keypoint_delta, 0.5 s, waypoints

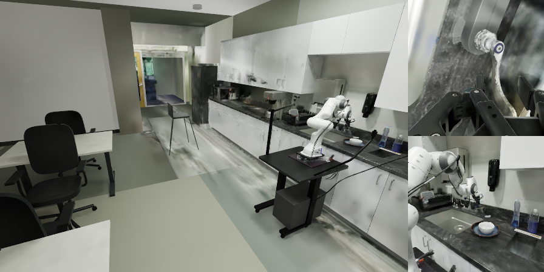R 1892 793 2463, 41 89 22, 65 -45 61, 46. Camera 895, 0 35 94, 100 0 0

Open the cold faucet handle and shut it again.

R514530507505498504499501498
